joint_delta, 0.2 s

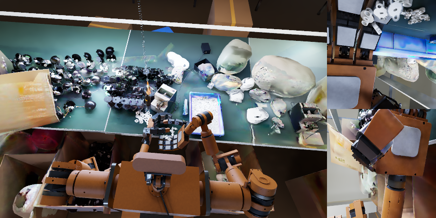R joints 139 -94 -113 -79 31 118 126, 424 1 140, 18 94 30, 76 -32 56, 114, tips -129 -30 147, -227 -162 109, -204 -195 105, -175 -220 94. L joints -97 -87 -29 87 77 -52 2, 438 -29 127, -22 -96 15, 59 -25 -77, 111, tips -132 43 140, -203 167 113, -179 197 109, -150 222 99. Camera -100 -12 1269, 52 2 -86, 8 -100 2

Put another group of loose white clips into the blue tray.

R505500505494504505500499t500500500i500500500m500500500r500500500 L500500500500500500500499t500500500i500500500m500500500r500500500
